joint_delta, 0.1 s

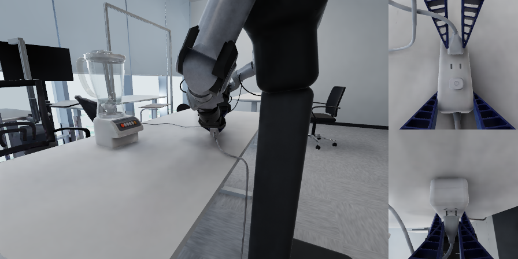R joints -24 -47 17 -51 -99 90 -33, 261 -269 55, -14 70 -70, -98 -18 2, 20. L joints -33 11 -66 -76 44 25 114, 251 -203 22, 14 -79 -59, -99 -17 0, 45. Camera -87 684 265, 44 -86 -25, -89 -45 0

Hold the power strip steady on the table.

R493506504516504498491490 L500500500500500500500487
